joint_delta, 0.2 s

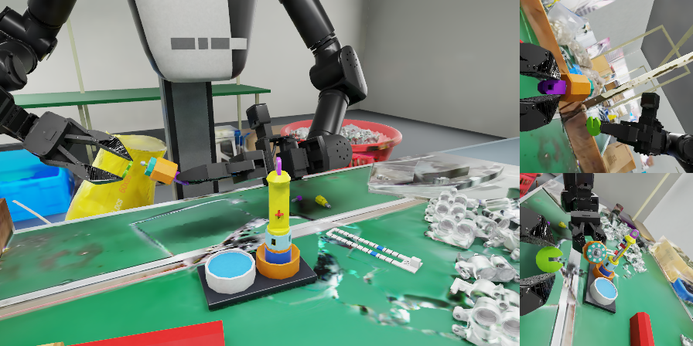R joints 50 -26 -29 -128 -47 44 52, 214 -220 174, 46 79 -40, 40 -59 -70, 35. L joints -24 27 -72 -66 2 -51 -10, 286 -125 161, 11 -99 5, -89 -12 -44, 18. Camera 835 -222 366, -85 39 -34, 42 91 -2

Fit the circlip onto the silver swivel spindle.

R481492512515493500512483 L500500500500500500500484
